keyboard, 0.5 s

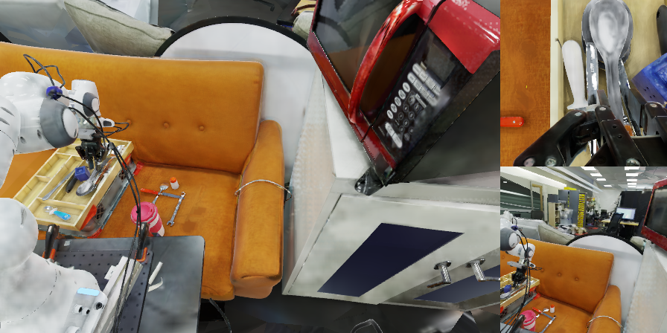R -652 875 665, -7 83 -55, -99 1 15, 26. Camera 1092, 0 80 61, 100 0 0

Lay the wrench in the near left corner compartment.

> d1 r18 x1
